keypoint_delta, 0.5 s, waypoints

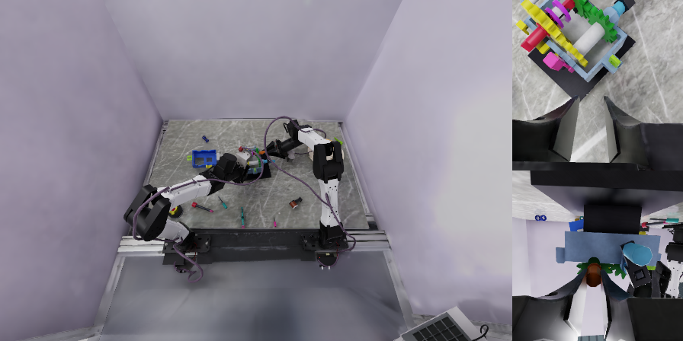R 62 832 627, -78 62 -9, 15 4 -99, 18. L -48 822 496, 50 57 65, 79 1 -62, 33. Camera 937, 1 85 53, 100 -2 0

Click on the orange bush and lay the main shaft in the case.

R500514501502500481497498516 L500500500504500497496500503
